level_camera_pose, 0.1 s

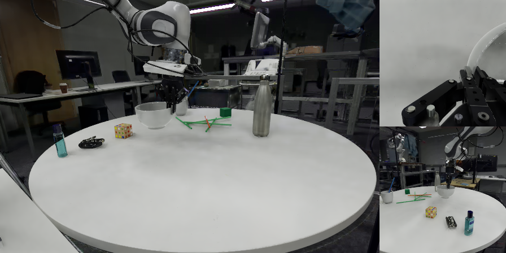R -73 160 758, -11 99 8, -91 -14 38, 7. Camera 300, -1 28 96, 100 3 0
R482540439489599508409486538007

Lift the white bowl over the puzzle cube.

R472535442489599505409488540000
